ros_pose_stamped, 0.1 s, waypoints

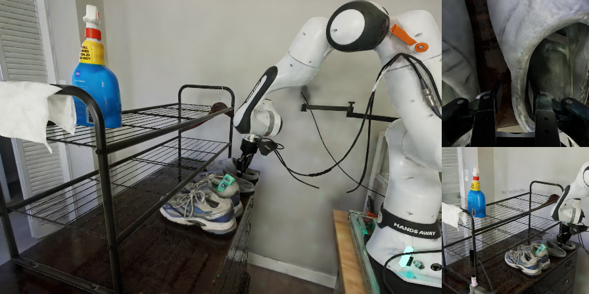R 526 -235 41, 20 -2 -98, -12 -99 -1, 36. Camera 276 681 434, 35 -90 -28, -93 -37 5
pose: {position: {x: 0.5255, y: -0.2348, z: 0.0408}, orientation: {x: 0.993, y: -0.060, z: 0.102, w: 0.002}}
gripper: {position: 0.0359}

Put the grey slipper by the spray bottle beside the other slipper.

pose: {position: {x: 0.5262, y: -0.2365, z: 0.0430}, orientation: {x: 0.993, y: -0.060, z: 0.106, w: 0.006}}
gripper: {position: 0.0363}
